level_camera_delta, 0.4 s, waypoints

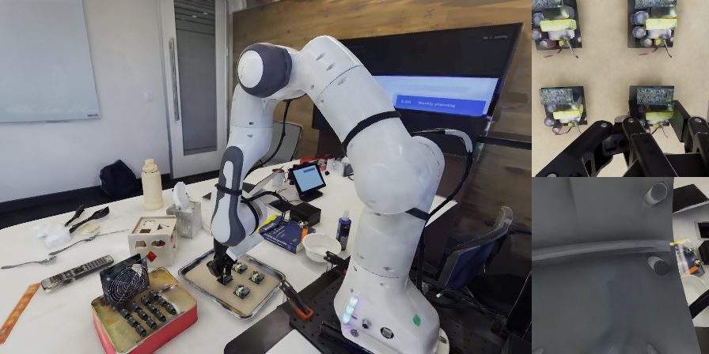R -106 632 709, 0 100 -2, -59 -1 -81, 34. Camera 664, 2 35 94, 100 -6 0

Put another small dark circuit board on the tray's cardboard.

R497504503501499500467
